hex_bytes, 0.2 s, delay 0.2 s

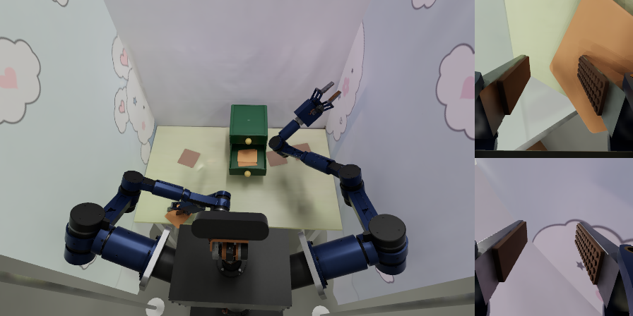R 386 806 826, 71 -57 42, 69 69 -23, 46. L -323 1248 471, -77 64 5, 64 77 -4, 44. Camera 1282, -1 85 52, 100 1 0

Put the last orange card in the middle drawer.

8008008008008008006687ED7F98087FD7EE7EE66D
